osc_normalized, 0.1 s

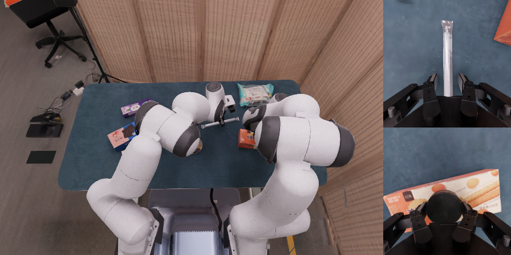R 452 -344 70, 0 0 -100, -30 -95 0, 62. L 569 -131 20, 6 -20 -98, -95 -30 1, 40. Camera -124 -10 1124, 50 4 -86, 6 -100 -1

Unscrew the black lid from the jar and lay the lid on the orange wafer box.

[0.000, 0.000, 0.000, 0.000, 0.000, 0.000, -0.92, 0.000, 0.000, 0.000, 0.000, 0.000, 0.000, 1.00]
